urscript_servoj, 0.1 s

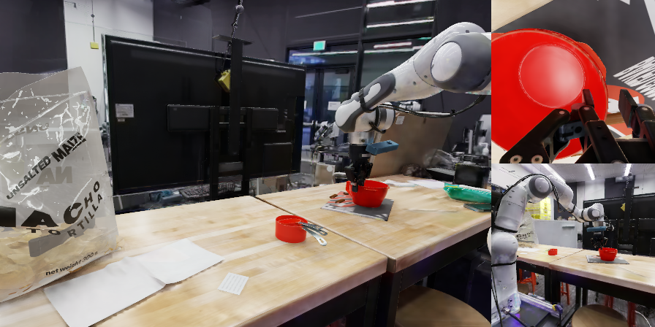R joints -26 18 -6 -99 -3 119 -26, 552 -348 77, -2 -9 -100, 6 99 -9, 32. Camera -7 616 330, 78 -60 -17, -60 -80 4
servoj([-0.4471, 0.3067, -0.1002, -1.7259, -0.0516, 2.0706, -0.4615])
rq_move(163)

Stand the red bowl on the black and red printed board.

servoj([-0.4436, 0.2784, -0.0995, -1.6978, -0.0546, 2.0182, -0.4599])
rq_move(164)
